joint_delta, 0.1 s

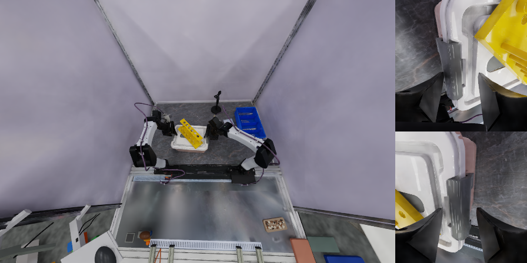R joints 43 85 68 -42 -1 54, 232 -36 152, 35 36 -86, -8 -91 -41, 53. L joints 5 81 68 -63 29 5, 255 244 164, 23 -48 -85, -12 -88 46, 52. Camera -164 12 955, 49 4 -87, 1 -100 -4

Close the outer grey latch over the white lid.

R495536662380472471487 L500504582420481504498
